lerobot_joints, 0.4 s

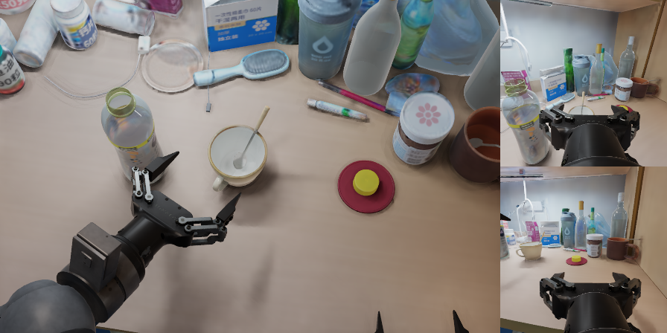R joints -113 67 24 120 10 15 8, 324 -197 62, 96 17 -21, 17 -98 0, 103. L joints 71 -32 -4 -135 -50 18 -26, 440 112 173, 84 -40 -36, -43 -90 -1, 103. Camera 122 4 941, 40 7 -91, 16 -99 0
{"right_j1.pos": -113.0, "right_j2.pos": 67.3, "right_j3.pos": 24.0, "right_j4.pos": 120.4, "right_j5.pos": 10.5, "right_j6.pos": 15.1, "right_j7.pos": 7.9, "right_grip.pos": 99, "left_j1.pos": 71.0, "left_j2.pos": -32.4, "left_j3.pos": -4.3, "left_j4.pos": -135.2, "left_j5.pos": -49.6, "left_j6.pos": 18.0, "left_j7.pos": -25.7, "left_grip.pos": 100}

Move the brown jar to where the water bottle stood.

{"right_j1.pos": -113.0, "right_j2.pos": 67.3, "right_j3.pos": 24.0, "right_j4.pos": 120.4, "right_j5.pos": 10.5, "right_j6.pos": 15.1, "right_j7.pos": 7.9, "right_grip.pos": 100, "left_j1.pos": 56.5, "left_j2.pos": -41.4, "left_j3.pos": 3.5, "left_j4.pos": -129.8, "left_j5.pos": -49.1, "left_j6.pos": 28.8, "left_j7.pos": -20.7, "left_grip.pos": 100}
